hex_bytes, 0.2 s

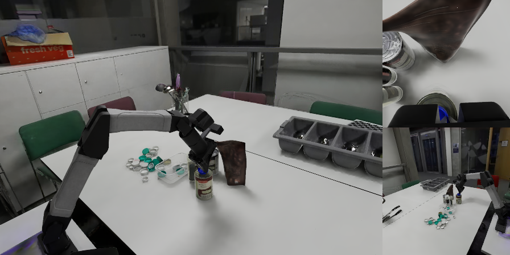R 22 507 716, 46 84 29, 62 -6 -78, 2. Camera 640, -2 41 91, 100 6 0

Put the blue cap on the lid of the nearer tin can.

8028008058067FD803C5F
